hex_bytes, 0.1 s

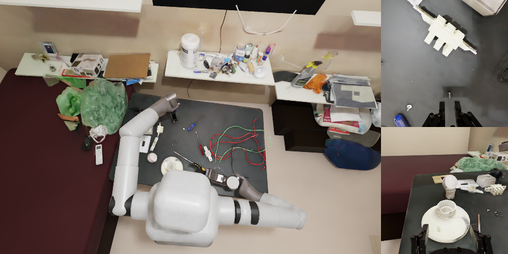R 12 1138 168, -94 21 28, 29 0 96, 70. L -96 1192 519, 0 100 0, -54 0 84, 15. Camera 1238, 2 93 36, 100 -2 0

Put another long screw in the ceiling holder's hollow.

8008008008008008000007FE812815800800800C34
